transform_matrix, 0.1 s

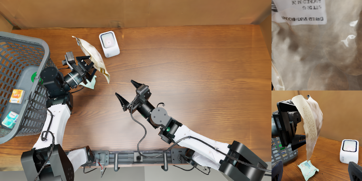R 269 54 256, 74 67 3, 67 -73 -17, 81. L 385 179 266, 67 -74 -10, 1 -13 99, 92. Camera 52 18 902, 31 -1 -95, -2 -100 0
right matrix: 0.092 0.667 0.739 0.269 -0.143 -0.726 0.673 0.054 0.986 -0.167 0.028 0.256; gripper: 0.081
left matrix: 0.742 0.007 0.670 0.385 0.665 -0.131 -0.735 0.179 0.082 0.991 -0.102 0.266; gripper: 0.092

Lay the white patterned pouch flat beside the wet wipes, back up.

right matrix: 0.092 0.669 0.738 0.269 -0.143 -0.724 0.674 0.054 0.985 -0.168 0.029 0.256; gripper: 0.079
left matrix: 0.737 0.022 0.676 0.387 0.675 -0.076 -0.734 0.166 0.035 0.997 -0.071 0.261; gripper: 0.088
